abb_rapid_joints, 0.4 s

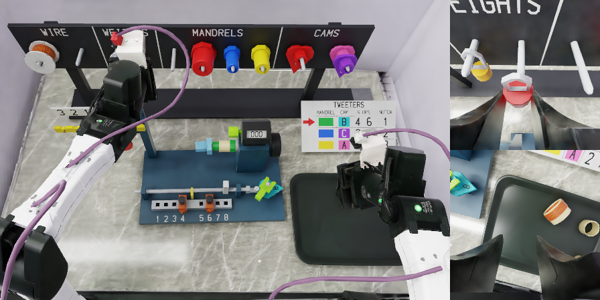R joints -6 61 58 -48 -13 -17, 268 -305 191, 62 17 -76, 27 -96 1, 47. L joints -19 101 87 -5 -19 -7, 521 175 279, 95 0 -30, 0 -100 0, 34. Camera -24 5 951, 46 -3 -89, -2 -100 3
T_ROB_R: MoveAbsJ [-6.1,61.5,57.7,-48.4,-13.4,-16.7], vmax, fine, tool0;
T_ROB_R: g_MoveTo 46.7;
T_ROB_L: MoveAbsJ [-19.5,100.8,87.2,-4.7,-19.3,-6.5], vmax, fine, tool0;
T_ROB_L: g_MoveTo 34.0;

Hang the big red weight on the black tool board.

T_ROB_R: g_MoveTo 45.5;
T_ROB_L: MoveAbsJ [-19.3,103.1,88.1,-4.6,-18.6,-6.4], vmax, fine, tool0;
T_ROB_L: g_MoveTo 0.0;
